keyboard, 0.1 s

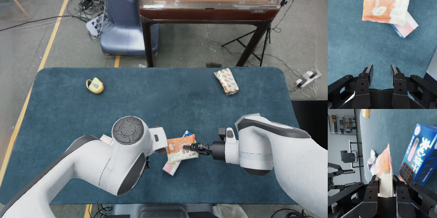R 104 761 140, -90 42 15, 41 91 -7, 16. L -75 708 111, 0 100 0, 27 0 -96, 32. Camera 874, 0 92 39, 100 0 0

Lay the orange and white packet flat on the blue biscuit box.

R> x16 L> x1
